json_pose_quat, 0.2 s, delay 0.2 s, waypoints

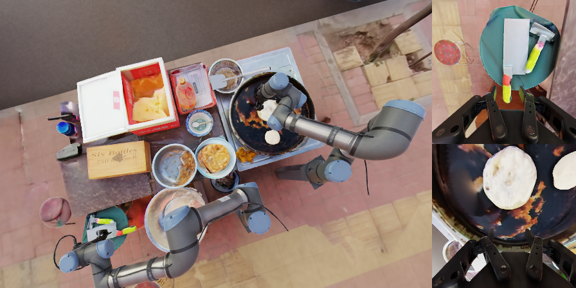R 569 -125 132, 13 9 -99, -79 61 -4, 75. L 327 1020 82, -1 0 -100, 96 -28 0, 56. Camera 315 306 1250, 14 -7 -99, -52 -85 -1
{"right": {"position": [0.569, -0.125, 0.132], "rotation": [0.077, -0.439, 0.895, 0.013], "gripper": 0.075}, "left": {"position": [0.327, 1.020, 0.082], "rotation": [0.001, -0.799, -0.601, 0.003], "gripper": 0.056}}

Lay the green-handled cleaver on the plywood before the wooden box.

{"right": {"position": [0.569, -0.124, 0.132], "rotation": [0.076, -0.439, 0.895, 0.013]}, "left": {"position": [0.326, 1.017, 0.071], "rotation": [0.002, -0.799, -0.602, 0.002]}}
